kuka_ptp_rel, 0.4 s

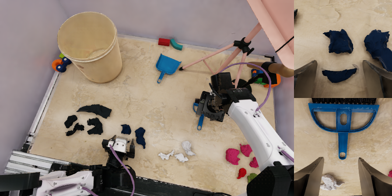R joints 14 110 83 -54 3 21, 349 -211 65, 16 -2 -99, -14 -99 0, 56. L joints -76 85 16 13 -66 -51, 187 127 23, 93 0 -37, -2 -100 -3, 75. Camera 147 10 755, 32 6 -94, 19 -98 0

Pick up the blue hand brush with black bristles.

R: PTP_REL {A1 0.08, A2 1.30, A3 -5.79, A4 6.97, A5 -0.04, A6 0.05}
R: GRIP(55.8)
L: GRIP(76.3)
